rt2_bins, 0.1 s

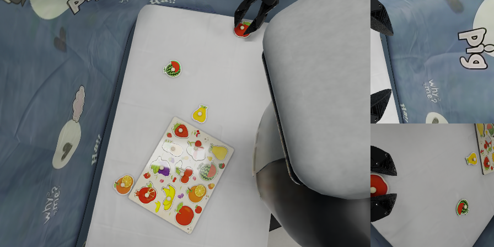R 121 -419 59, 33 48 -81, 82 -57 0, 33. L 381 339 251, 80 -21 -56, -25 -97 0, 92. Camera 220 79 887, 3 -18 -98, -98 -17 0

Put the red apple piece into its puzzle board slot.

0 128 124 128 129 127 125 162 128 128 128 128 128 128 0
